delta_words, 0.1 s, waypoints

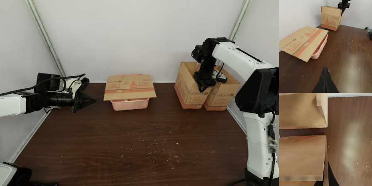R 330 414 526, 15 99 6, 4 6 -100, 2. L -215 404 434, 80 43 41, 46 -2 -89, 0. Camera 582, 0 64 77, 100 0 0

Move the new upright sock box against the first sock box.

R right 22 near 1 tipnear 1 tipright 2 close 2 L right 0 tipaway 0
